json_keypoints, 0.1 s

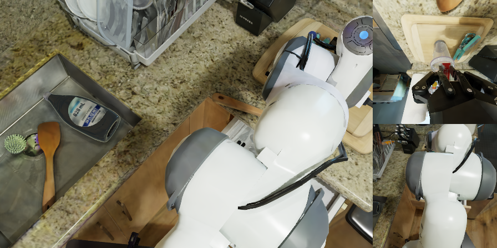R 638 -432 378, 48 -31 -82, 57 82 2, 31. Camera 1 -60 1199, 45 4 -89, 9 -100 0
{"arm": {"points": [580.1, -395.4, 476.8, 623.2, -453.5, 377.7, 652.2, -411.5, 378.9]}}

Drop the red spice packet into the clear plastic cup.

{"arm": {"points": [592.5, -404.4, 471.9, 645.4, -452.4, 374.9, 656.8, -435.5, 374.9]}}
